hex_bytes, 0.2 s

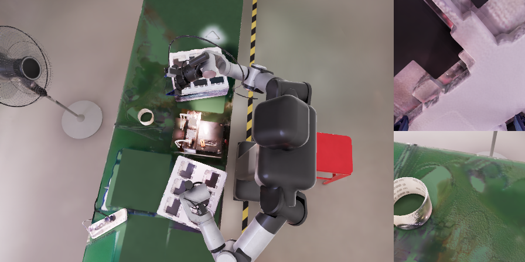R -160 1171 568, -81 58 -11, -13 0 99, 103. L -17 1277 4, -2 100 0, -87 -1 -50, 82. Camera 1379, 0 97 26, 100 0 0

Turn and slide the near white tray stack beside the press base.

80080080080080080000083379F8008027FF76348F
